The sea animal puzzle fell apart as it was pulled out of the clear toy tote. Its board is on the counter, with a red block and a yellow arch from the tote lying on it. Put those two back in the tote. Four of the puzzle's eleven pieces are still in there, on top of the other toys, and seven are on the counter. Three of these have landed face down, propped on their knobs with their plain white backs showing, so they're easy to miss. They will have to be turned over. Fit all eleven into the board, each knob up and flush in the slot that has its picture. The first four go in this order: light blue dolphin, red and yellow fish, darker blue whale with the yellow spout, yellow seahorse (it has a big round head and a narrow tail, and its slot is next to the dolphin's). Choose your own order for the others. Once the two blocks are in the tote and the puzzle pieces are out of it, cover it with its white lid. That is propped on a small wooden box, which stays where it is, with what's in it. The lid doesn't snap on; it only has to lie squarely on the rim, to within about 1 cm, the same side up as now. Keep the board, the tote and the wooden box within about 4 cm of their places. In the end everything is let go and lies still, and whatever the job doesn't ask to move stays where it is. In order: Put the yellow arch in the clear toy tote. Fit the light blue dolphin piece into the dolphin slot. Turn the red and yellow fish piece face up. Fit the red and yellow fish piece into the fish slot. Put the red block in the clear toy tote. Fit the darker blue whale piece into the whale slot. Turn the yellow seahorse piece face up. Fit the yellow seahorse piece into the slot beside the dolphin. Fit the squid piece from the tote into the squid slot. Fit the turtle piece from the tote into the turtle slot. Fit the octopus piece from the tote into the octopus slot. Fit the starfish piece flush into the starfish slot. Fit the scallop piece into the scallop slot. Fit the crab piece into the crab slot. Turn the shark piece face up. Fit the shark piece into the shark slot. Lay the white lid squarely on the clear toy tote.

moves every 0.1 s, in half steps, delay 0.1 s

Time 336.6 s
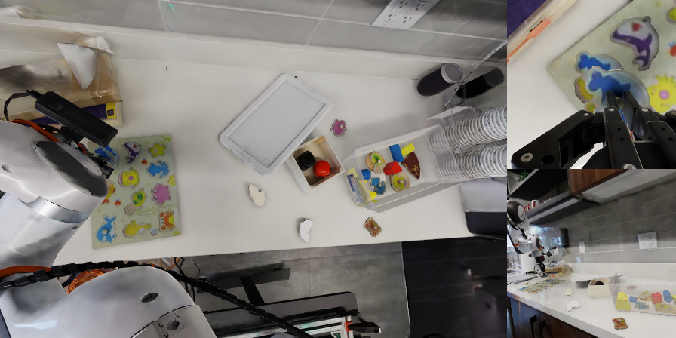C576 R425660280498598518588510454011e510558191

R498540536502504491490
R503518530502504491490
R506502524504504493490
R508496521502504491490
R511498518502504491490
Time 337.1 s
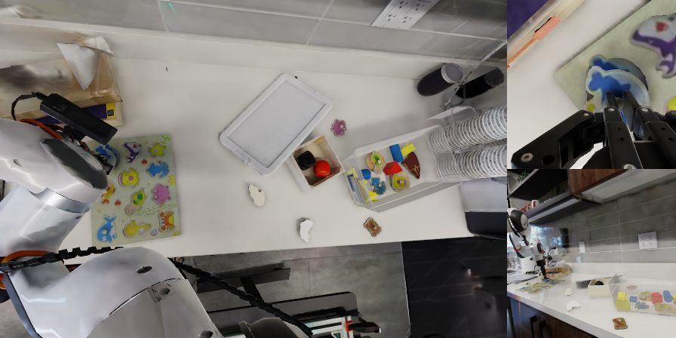C576 R422666283498598518588510454011e507566194

R512500516502504491490
R509502514501504493490
R505502510503504494490
R500502506
hold
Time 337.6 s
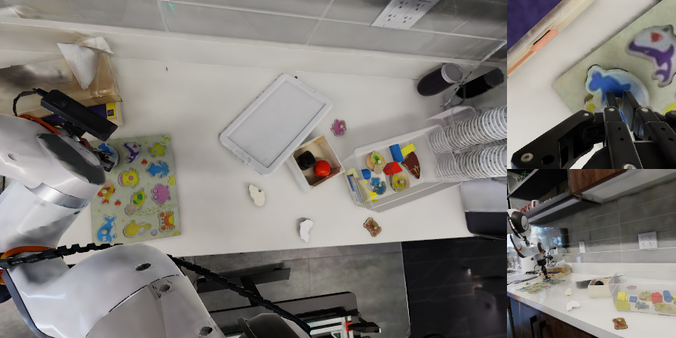C576 R424666285502598519588507453011e507567194

hold
hold
hold
R503498500
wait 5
R501506499
R500512500499498499490
R500520500
R500526500
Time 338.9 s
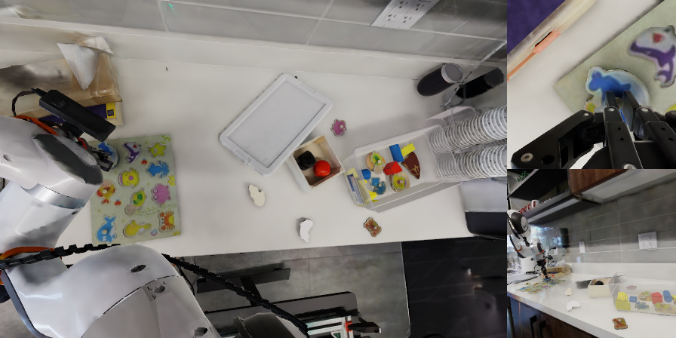C576 R424667285503598520588507452011e506568194

R499522501
R497516503
R496510504
R495506506
R495506506
